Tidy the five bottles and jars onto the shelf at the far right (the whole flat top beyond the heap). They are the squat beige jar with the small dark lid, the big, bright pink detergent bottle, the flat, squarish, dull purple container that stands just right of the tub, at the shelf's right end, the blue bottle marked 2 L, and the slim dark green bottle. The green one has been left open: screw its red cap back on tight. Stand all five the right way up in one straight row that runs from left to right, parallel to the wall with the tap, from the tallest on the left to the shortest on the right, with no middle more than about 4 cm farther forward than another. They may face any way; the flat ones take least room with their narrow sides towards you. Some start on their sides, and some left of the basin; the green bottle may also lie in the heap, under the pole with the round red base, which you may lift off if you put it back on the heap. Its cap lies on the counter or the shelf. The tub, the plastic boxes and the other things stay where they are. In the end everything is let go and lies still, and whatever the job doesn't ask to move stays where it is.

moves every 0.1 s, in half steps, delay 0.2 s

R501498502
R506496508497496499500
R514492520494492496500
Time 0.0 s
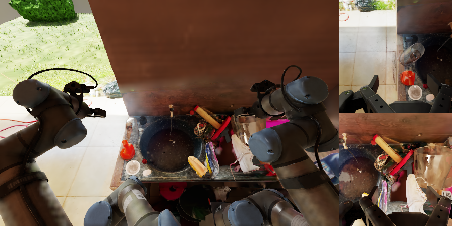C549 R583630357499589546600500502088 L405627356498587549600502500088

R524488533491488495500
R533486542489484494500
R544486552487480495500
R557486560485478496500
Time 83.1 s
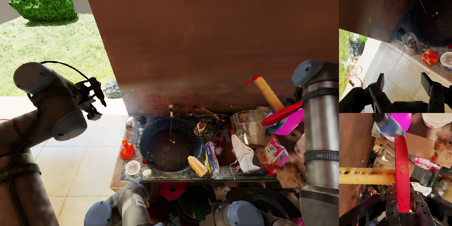C549 R639619361502597525535523409023 L410617359496587549548545425070

L523508564488544517500
L537516589485558520500
L558528610483572526500
L583542629483582530500
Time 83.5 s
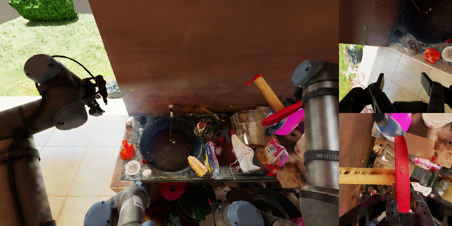C549 R639619361502597525535523409023 L413618367499590545529543414070

L616558644481592535500
L653578651481600535500
L691600649480608538500
L727624635483612539500
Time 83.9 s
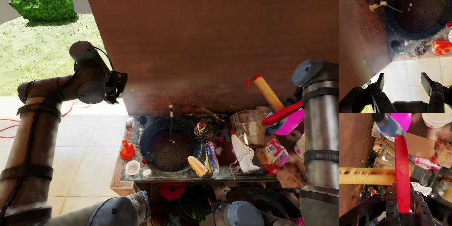C549 R639619361502597525535523409023 L430627391502594533473533409070

L762644611484614541500
L677598563490574527500
L691608541490572527500
L725630523491582528500
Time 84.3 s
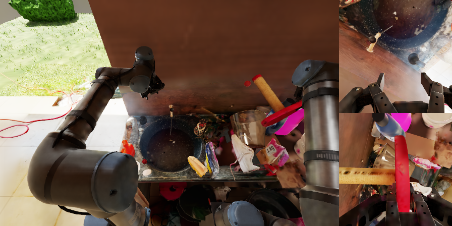C549 R639619361502597525535523409023 L471649414498597522416510447070

L703616518492572526500
L694620491494570525500
L714638466493576528500
L691622465493566523500
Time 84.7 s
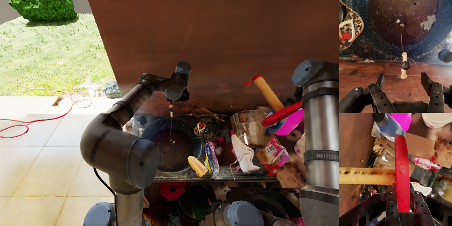C549 R639619361502597525535523409023 L506669418491598520401493489070

L669616451494558520500
L672622433497560521500
L715658403495576527500
L666630407498562523500
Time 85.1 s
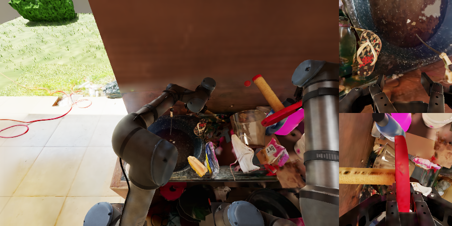C549 R639619361502597525535523409023 L540692410485597521407479530070

L619600424497546517500
L572560451499528512500
L530528479500512504500
L508508494
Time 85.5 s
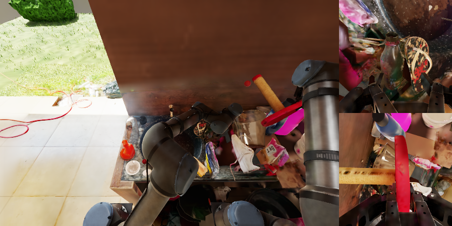C549 R639619361502597525535523409023 L569714394481595525428469562070

hold
hold
hold
hold
